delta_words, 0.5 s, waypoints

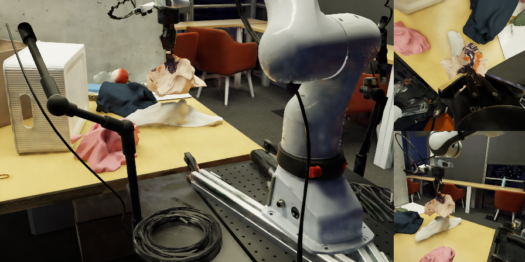R -96 272 1365, 0 100 2, 18 -2 98, 10. Camera 515, 0 38 93, 100 0 0

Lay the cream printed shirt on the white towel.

R left 17 down 56 away 11 tipnear 1 cw 14 close 10
